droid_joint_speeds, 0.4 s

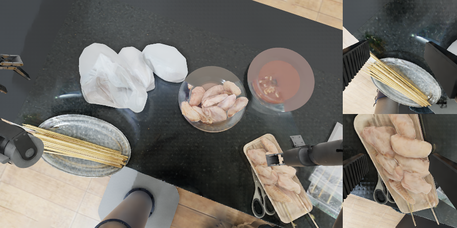R joints -51 63 77 -96 35 130 -9, 476 -397 108, -5 -4 -100, 44 -90 2, 72. L joints -128 -106 78 -107 22 148 -36, 410 417 147, -11 -14 -98, 80 -60 0, 67. Camera 371 -88 832, 16 6 -99, 35 -94 0

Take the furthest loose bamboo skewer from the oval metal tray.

[0.47, 0.19, -0.65, 0.58, 0.12, -0.38, -1.54, 0.21, -0.35, -0.25, -1.55, -0.14, 0.88, -0.25, 0.62, 0.38]
